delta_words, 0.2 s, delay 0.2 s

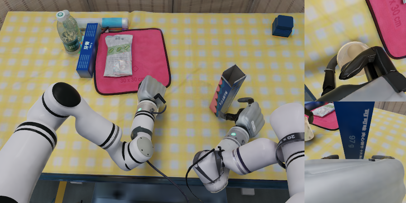R 237 787 364, -45 50 74, 85 -1 53, 73, tips -17 84 133, -25 145 137, -30 87 92, -42 91 72, -59 88 68. L -34 807 392, -7 100 1, 37 1 93, 66, tips 8 82 130, 24 137 140, 32 81 94, 39 80 74, 53 87 60. Camera 869, -2 90 44, 100 3 0

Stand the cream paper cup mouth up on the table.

R left 17 down 9 away 22 tipaway 0 close 2t500499500i500500500 L right 8 down 2 near 6 tipaway 3 cw 10 tipleft 6 close 1
